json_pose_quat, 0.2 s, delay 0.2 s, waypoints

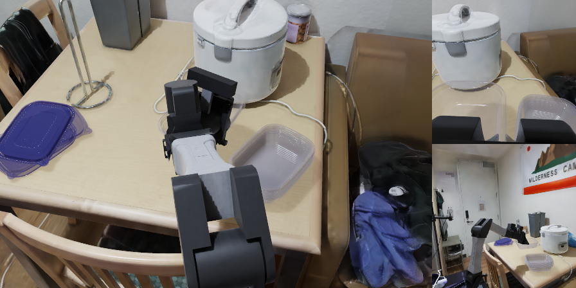R 505 112 168, 90 -31 -32, -33 -94 -2, 7. Camera -116 8 753, 68 14 -72, 20 -98 0
{"arm": {"position": [0.505, 0.112, 0.168], "rotation": [0.090, 0.801, -0.142, 0.575], "gripper": 0.007}}

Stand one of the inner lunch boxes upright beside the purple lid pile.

{"arm": {"position": [0.512, 0.165, 0.154], "rotation": [0.108, 0.803, -0.154, 0.565], "gripper": 0.000}}
